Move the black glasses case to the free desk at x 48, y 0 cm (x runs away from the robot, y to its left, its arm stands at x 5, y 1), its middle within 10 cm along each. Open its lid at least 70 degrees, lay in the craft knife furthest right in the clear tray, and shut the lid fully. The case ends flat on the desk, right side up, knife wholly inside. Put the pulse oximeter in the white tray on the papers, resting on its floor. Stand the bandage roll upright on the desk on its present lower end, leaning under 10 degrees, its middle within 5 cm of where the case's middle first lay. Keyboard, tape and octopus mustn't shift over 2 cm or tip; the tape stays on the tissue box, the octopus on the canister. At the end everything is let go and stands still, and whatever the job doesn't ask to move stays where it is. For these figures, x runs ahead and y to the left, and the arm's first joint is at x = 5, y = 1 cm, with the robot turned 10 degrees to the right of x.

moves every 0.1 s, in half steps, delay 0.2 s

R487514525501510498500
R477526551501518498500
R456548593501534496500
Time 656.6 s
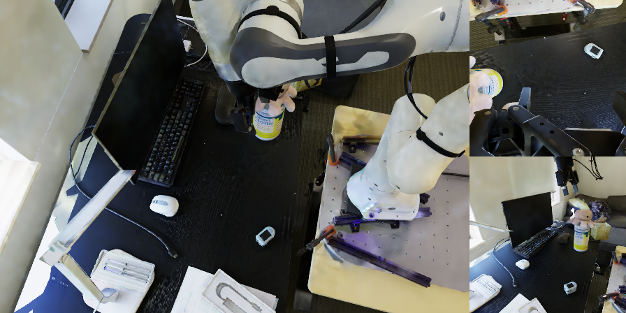C564 R515683359528595488462500407088e613610345

R440564623502544494500
R426574646503552492500
R419576656503554491500
R413576659503556491500
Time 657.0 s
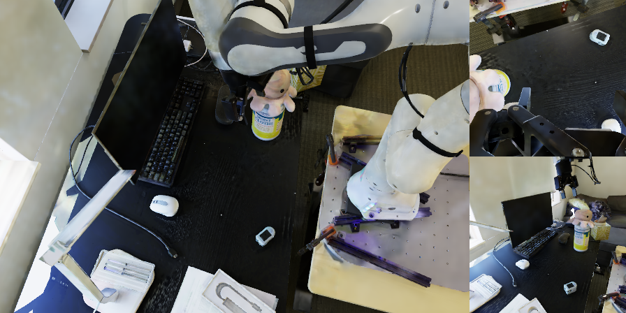C564 R511689370527595484449500414088e606610347

R410574656503556491500
R411576654503556491500
R412578650501558492500
R417584647501560492500
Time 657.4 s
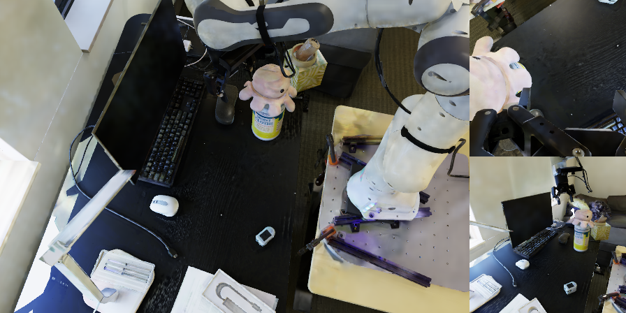C564 R502702394525594478427503432088e590612356

R421590649501560492500
R432602648501560492500
R439610644501562492500
R455622637501562492500
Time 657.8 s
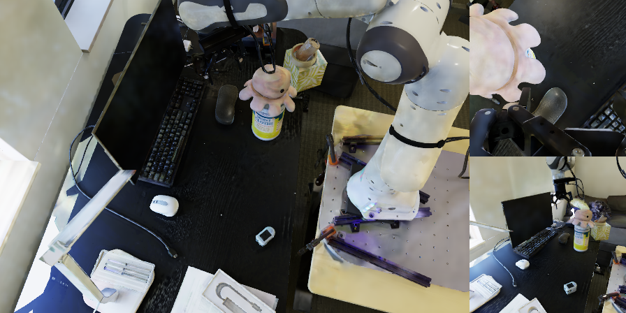C564 R493715415521594472411507455088e573619367

R467630630503560492500
R481638620502558494500
R491644611502556494500
R495648585502550494500
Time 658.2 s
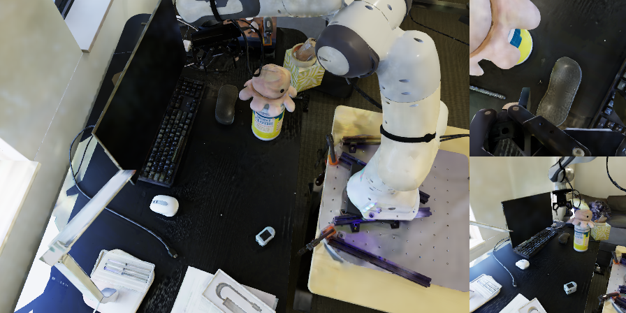C564 R490735435516593467402511484088e562630379

R498650565502544494500
R494624532501530496500
R490598505501518498500
R486552497502510501500
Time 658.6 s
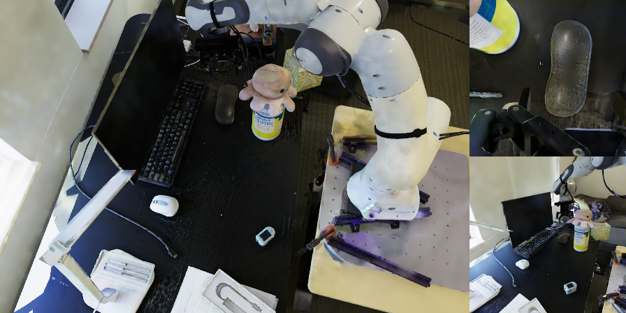C564 R492758447510593464401514508088e555641388

R484518497501506503500
R485498499
R487490500
R489490501
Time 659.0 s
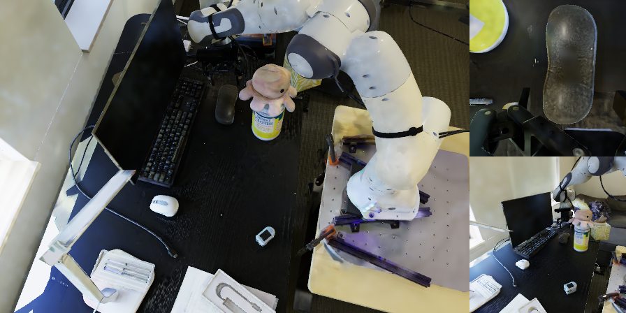C564 R492768447510593464402515512088e552646390

R490490499
R492490499
R494492498
R496494499
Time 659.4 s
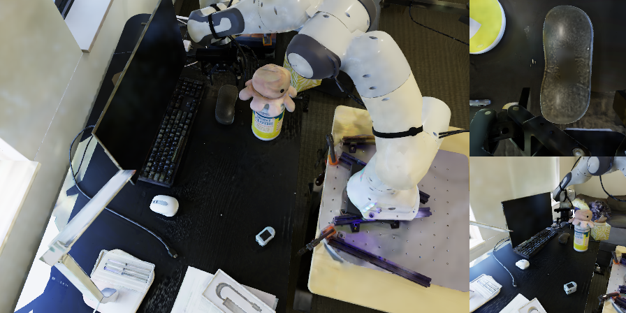C564 R491768447509593464402514513088e553646390

hold
hold
hold
hold
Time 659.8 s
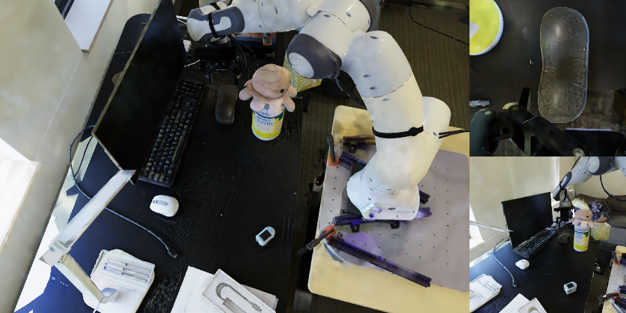C564 R490767447508593464402514514088e552646390

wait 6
R503526486
R504552476501502498500
R504578463
R503598459
R504600461
R505594466
R506574477
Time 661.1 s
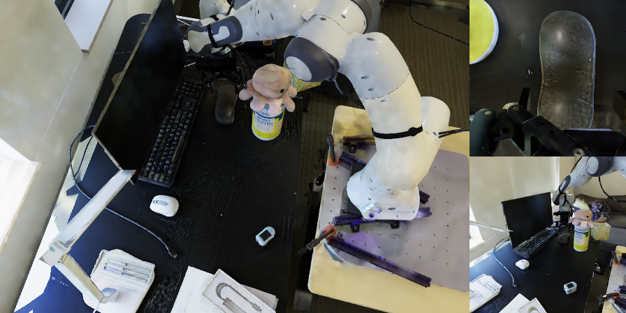C564 R491776442509593464402515514088e551648389

R503556484
R501532492
R499518497
R498510499
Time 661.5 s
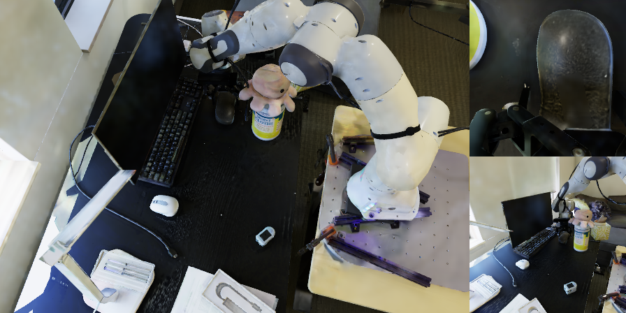C564 R492787438509593464402516515088e548651390

R498508499
R498508499499500502460
R498508499499500502460
R500508500499498502460
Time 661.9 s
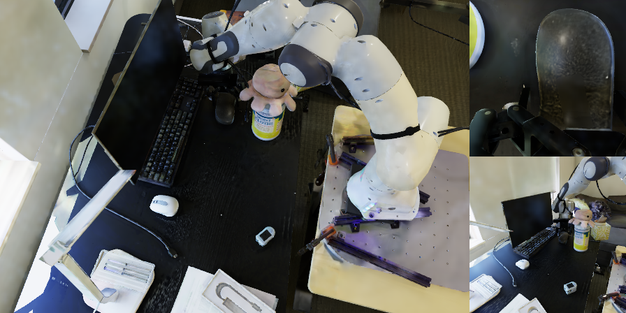C564 R492788438509593464402515515088e548652390

R500508500499498502460
R500506500499498502460
R500506500499498502460
R499482510499500502460
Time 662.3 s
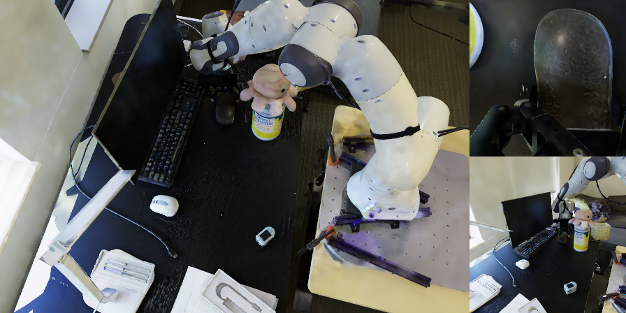C564 R492788438509593464402515515071e548652390

R496456520
R495434528
R493416534
R496422524
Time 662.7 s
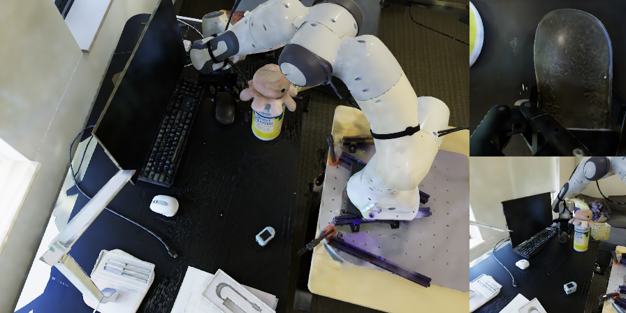C564 R492787438508593464402514515071e548651390

R501438515
R506458506
R509470503497496495490
R509476503497496495490
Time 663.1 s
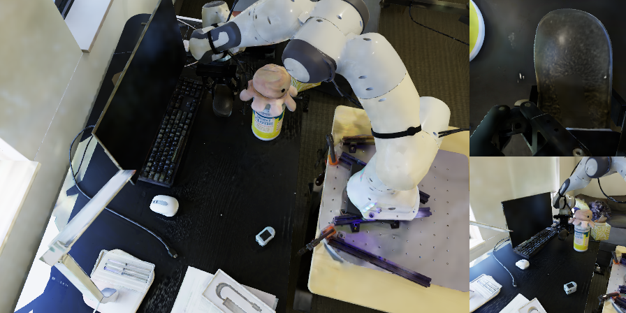C564 R490780442505593465402512516071e550649390

R509476503497496495490
R509476505
R506480506
R503488503
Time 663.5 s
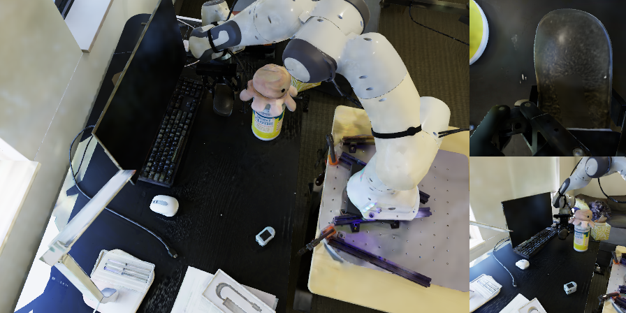C564 R490779441506593464402513515071e550649390

R502496501
hold
R501504498
R501504498
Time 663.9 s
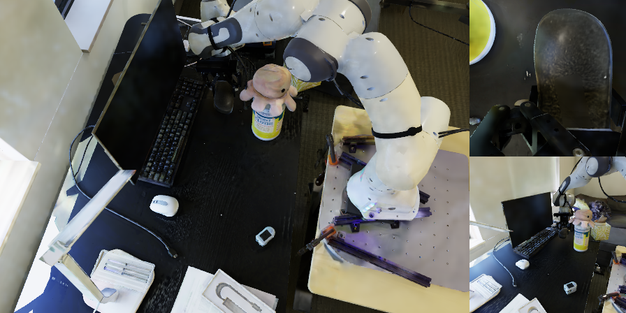C564 R491776442508593464402514514071e551648390

R501504498
R501504498
R501504498
R501504498
R500504500
R501504498
R491502470503486499490
R482502441503470499490
R463498395502446501490
R451492362499426502490
R448486339499414504490
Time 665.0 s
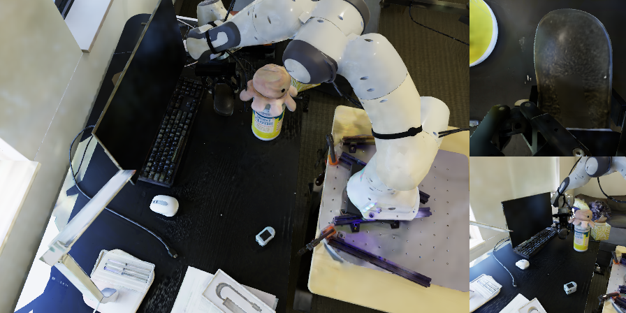C564 R490777438512593465401515507071e549648388

R450482334499410504490
R462480336498408506490
R473480341498408506490
R485482343498408506490
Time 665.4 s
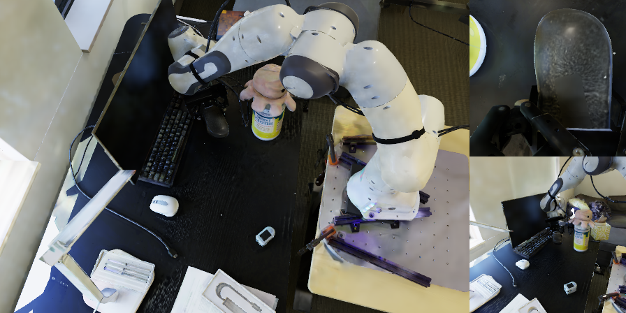C564 R481778414527592472407517466071e545646378

R493482344498406506490
R504482341497406508490
R513482340497406508490
R524482339496406507490
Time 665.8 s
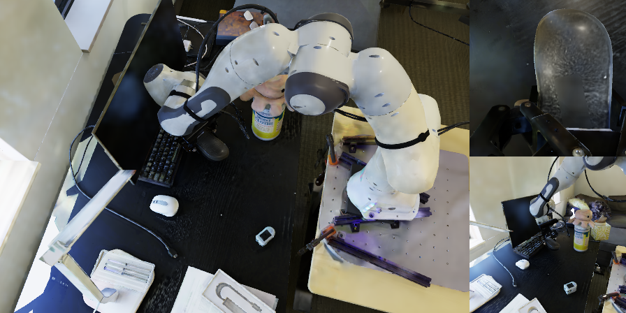C564 R477776388537592487433517428071e543642366

R532480340496406505490
R535486345496410505490
R534490353496412505490
R526516391496432505490
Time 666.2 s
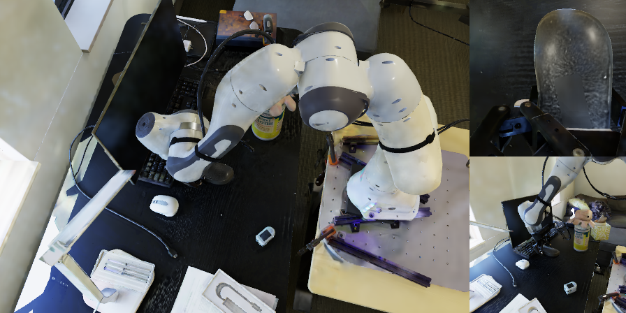C564 R479776362539592504473516405071e545637354

R518538426496450505490
R510556470494470504490
R502564494495484503490
R494562504495490503490
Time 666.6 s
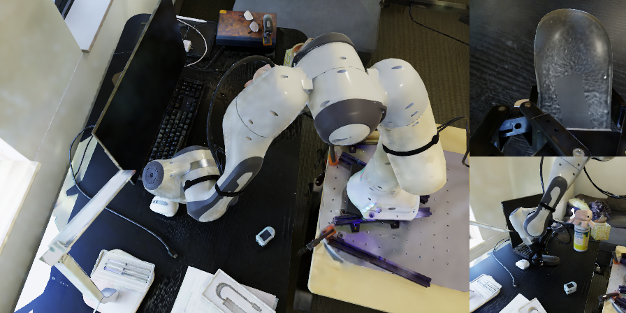C564 R483778344535592517505516401071e547635346

R490556505495494503490
R486536504494494504490
R482520503496496505490
R480506502496496505490
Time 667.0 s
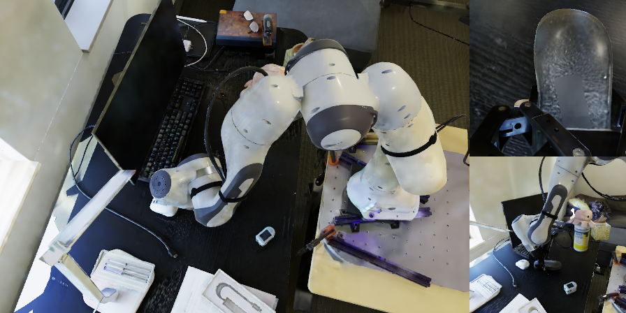C564 R485786343535592518508516402071e544638346

R480504502496496505490
R480504502496496505516
R480504502496496505516
R480504502496496505516
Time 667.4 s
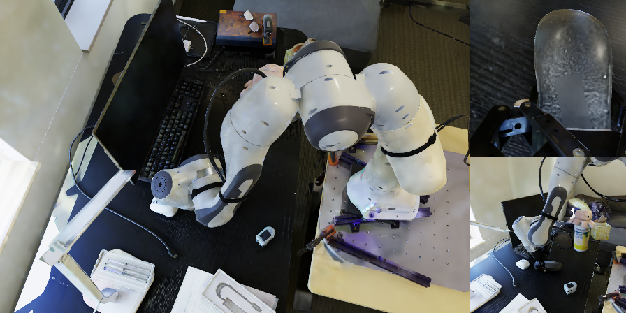C564 R486788344535592517509515402071e543639346

R489504503497498501510
R496504501
R500504500
R501500496493500508500
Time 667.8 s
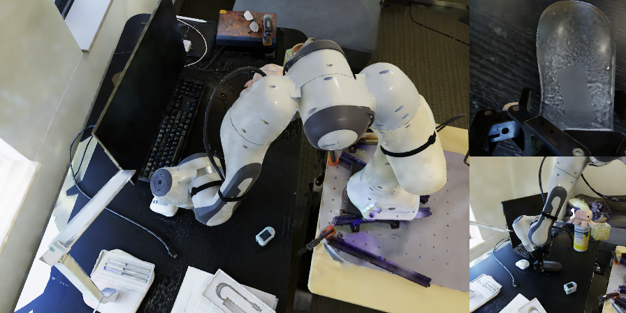C564 R483788344532593517510514401087e543639346

R501494496486500516500
R505488497479500525500
R516480497476500528500
R525470496473502531500
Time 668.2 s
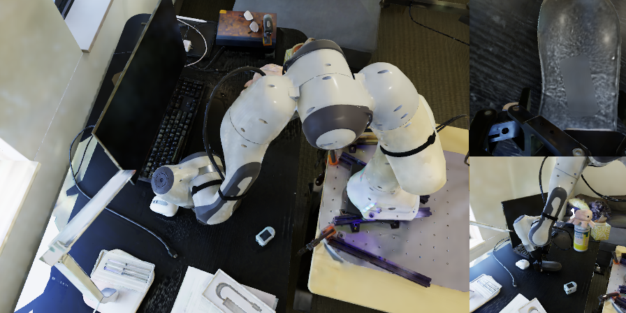C564 R480789344527595514511511401087e543639348

R528462492473502531500
R531460489473502529500
R531462489476502528500
R530468491483502520500
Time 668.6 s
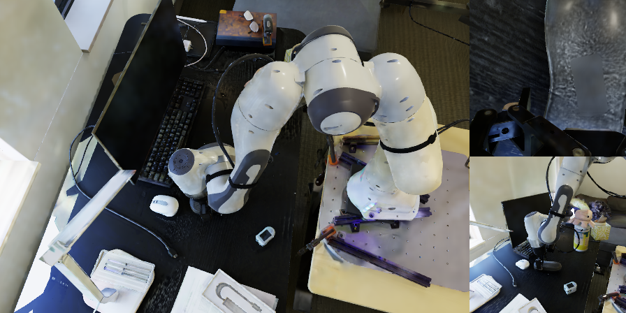C564 R478789344511599502510501401087e547635353

R530474493490502511500
R528478492494502504500
R522480490
R520480490
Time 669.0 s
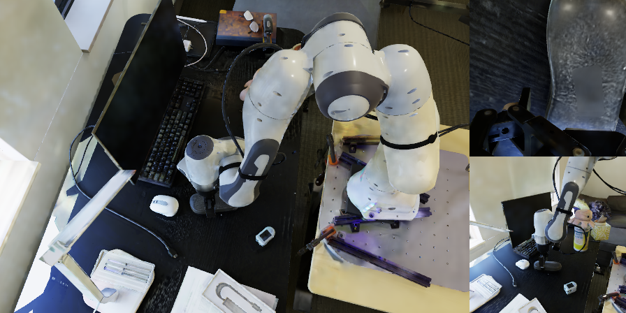C564 R480787345501600494511494401087e550632357

R520482492
R518484496
R513488498
R508492501
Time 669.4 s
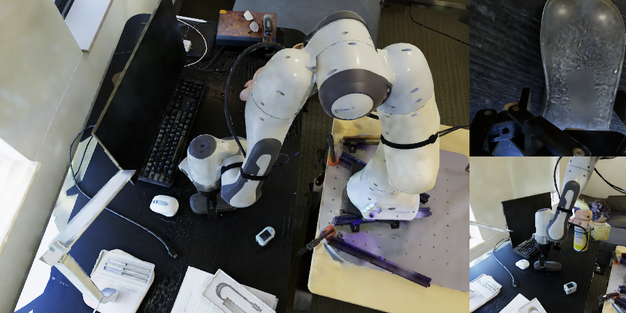C564 R481786343501600493511493401087e552631357

hold
hold
R496504501
R496506499
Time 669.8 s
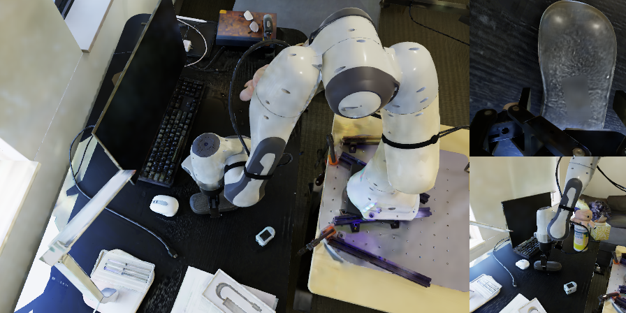C564 R483784343501600493510493401087e554629357

R496506499
R496506499
R496506499
R496506499
R496506499
R496504499
R496504499
R496502501
R494502500
R494500500
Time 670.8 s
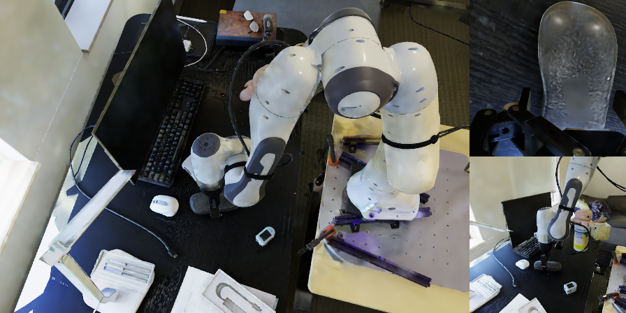C564 R483784343501600492510492401087e553629357

R496500501
hold
hold
hold
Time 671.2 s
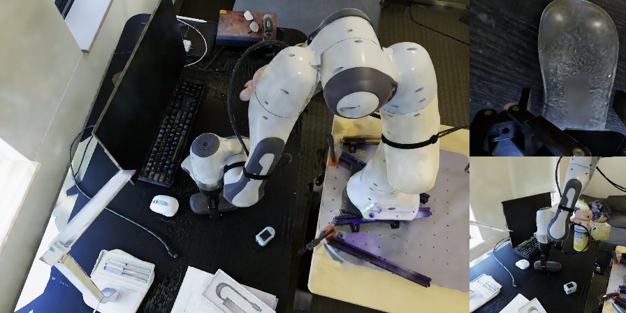C564 R482784343500600492510492401087e553630357

hold
R502500501501500498460
R502500501501500498460
R502500501501500498460
R502498501501500498460
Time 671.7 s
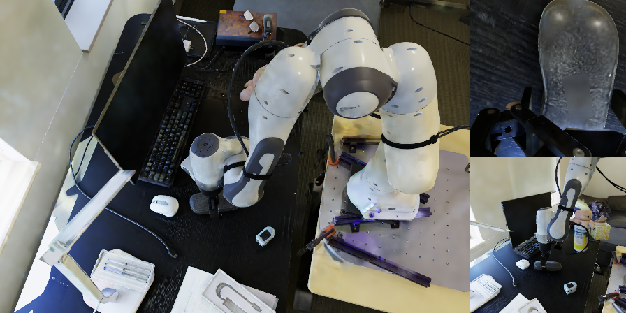C564 R482784343500600492510492401079e553630357

R502500501501500498460
R502500501501500498460
R502494501516500501460
R502488501531500502490
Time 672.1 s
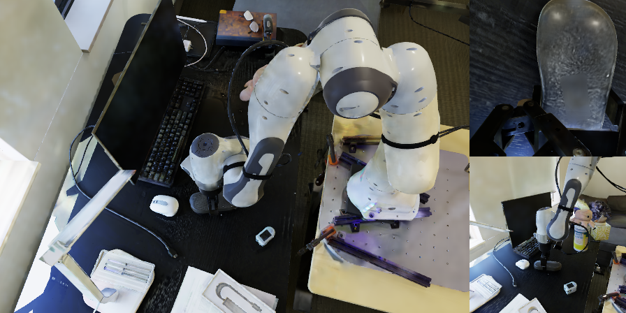C564 R482784343501600492510492401067e553630356

R502482501547500505490
R502478501555502506490
R504476501559504507490
R503472503560504509490
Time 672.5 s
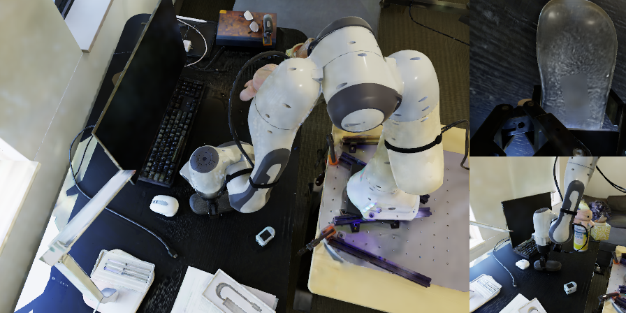C564 R482784343500600503512503401067e553629350

R499472504560504509490
R495472503559502511490
R492478499559502511490
R490484499559500511490
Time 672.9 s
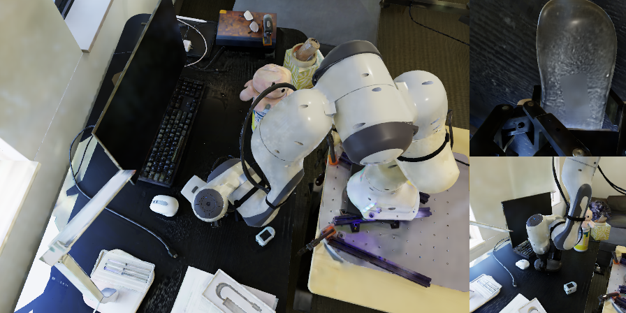C564 R484781342498593536511536407067e555629333

R489488496559500511490
R489492496559500511490
R487492496559500511490
R485494495559498511490
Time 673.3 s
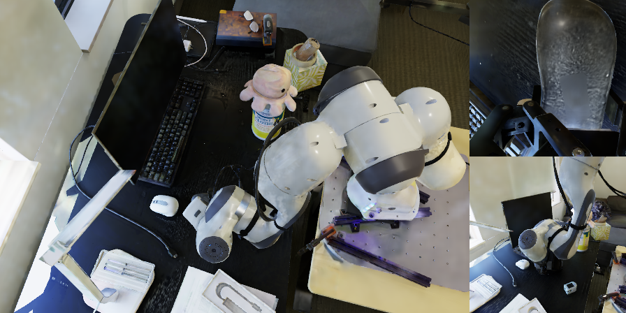C564 R484778341496578562510562422067e556632321

R483496494561496512490
R482496492561496512490
R482498492557496513490
R480500491553496511490
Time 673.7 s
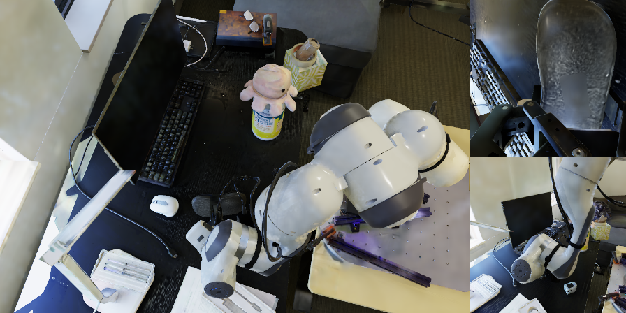C564 R485776339495557582508582444067e555641309

R478502497537496510490
R478502501521496507490
R479500506511496506490
R482498509504498506490
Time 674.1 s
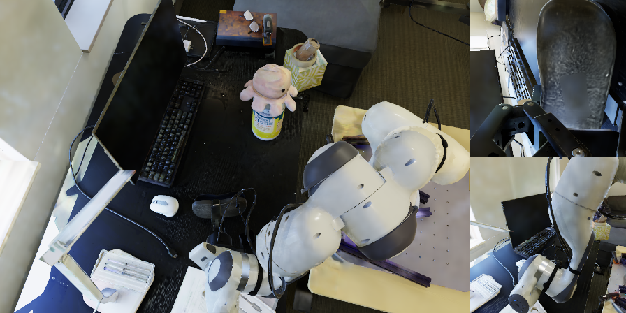C564 R485776337492536593506593464067e554652299

R485498508
R489498507
R492500504
R496502501
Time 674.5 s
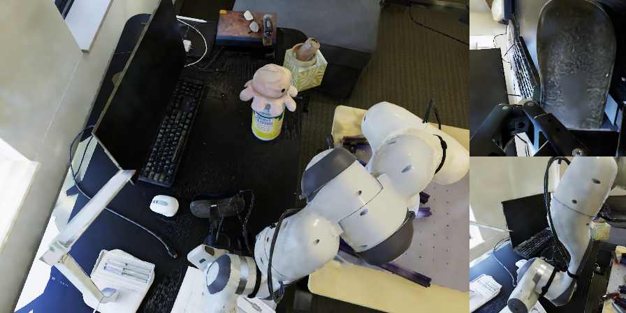C564 R484776338492533594504594467067e554654297

hold
hold
hold
hold
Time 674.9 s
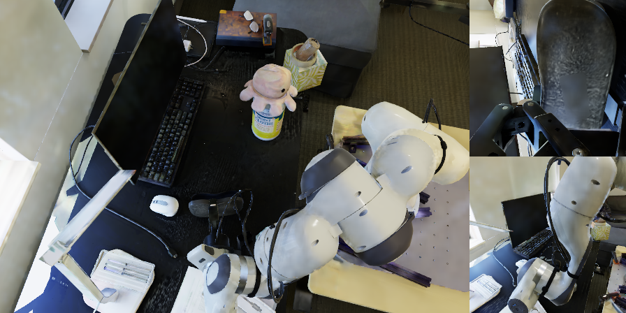C564 R483776338491532594504595468067e554655297

R501502498498500499514
R501500498498500499509
R501500498498500499509
hold
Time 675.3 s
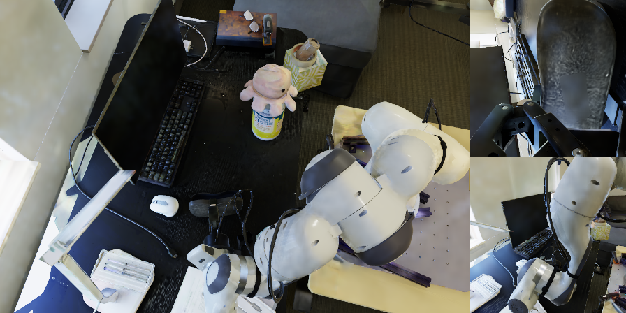C564 R483776338491532594503595468067e554655297

R504494480
R507488460
R510462432
R517438411
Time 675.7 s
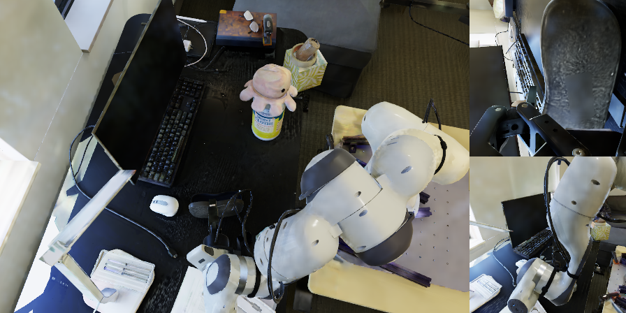C564 R482776337490533594503595467076e554655297

R492418403483504501500
R470408401465508503500
R428434413441512508495
R397466424420516511495
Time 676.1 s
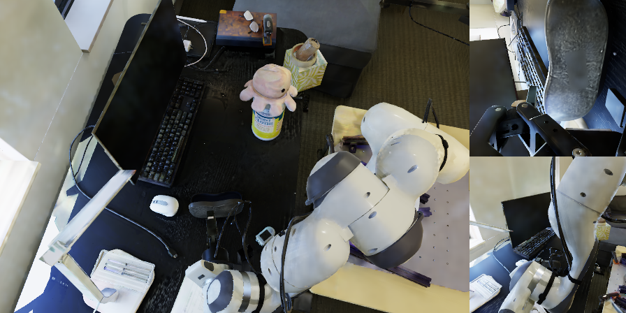C564 R480769325487535593501594465076e556652297

R376504429407516513493
R366528434405516515500
R365540430405516515495
R365546424406514517500
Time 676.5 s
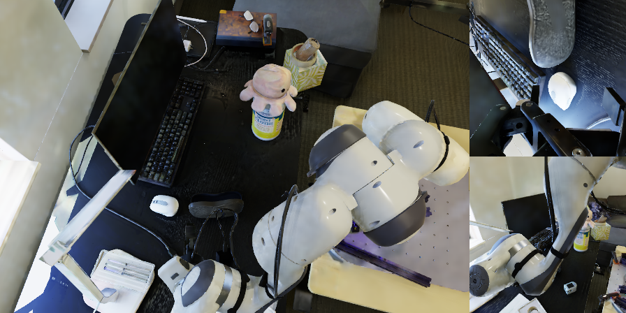C564 R464764312487565575491574434068e555644305

R367546418408512518495
R364548415410512518500
R382544425423510515495
R399540437437508513500
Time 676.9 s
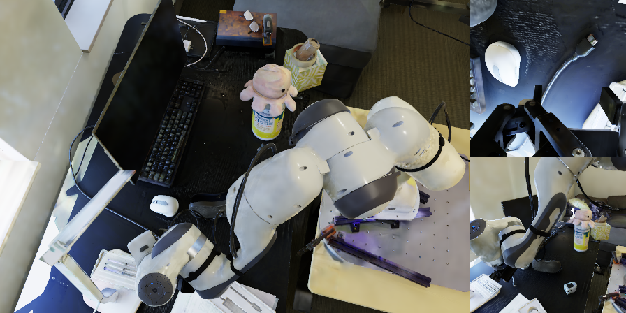C564 R443769302482591537479533408063e547645317

R435530455460504508500
R463520467478502503500
R484510473487500500500
R491504476492498499500
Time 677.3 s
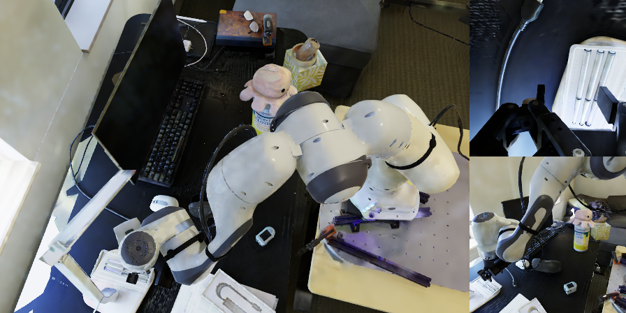C564 R429774296477597511474504404059e539650325

R496502482494498500500
R496502488
R496504494
R497504497
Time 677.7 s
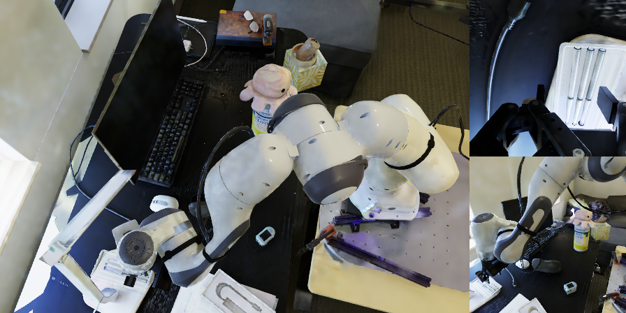C564 R428774293477597508474501403059e538652325

hold
hold
hold
hold
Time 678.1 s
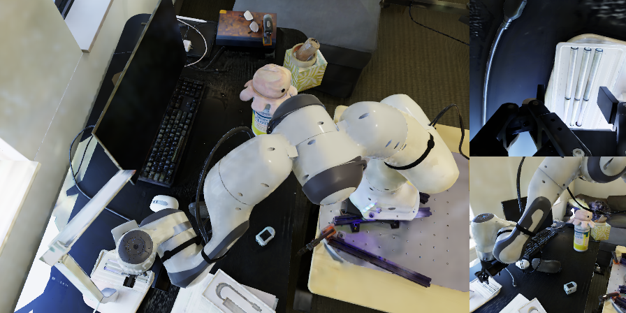C564 R428775293477597506474500403059e538653325

hold
R482508503500500500476
R463516503500498500476
R448528504498498499460
R439536505499498497467
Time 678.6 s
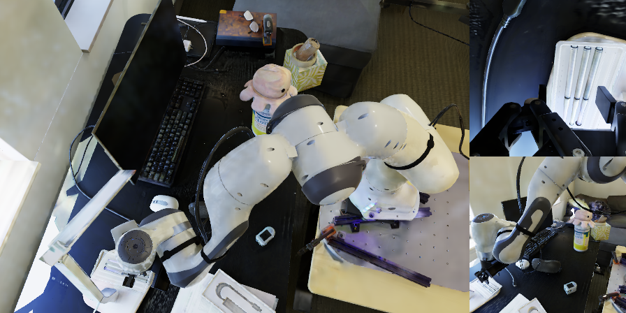C564 R427775293476597506475500403051e537654325

R454542504501500496476
R468542500501500496485
R484530497501500496495
R493516496
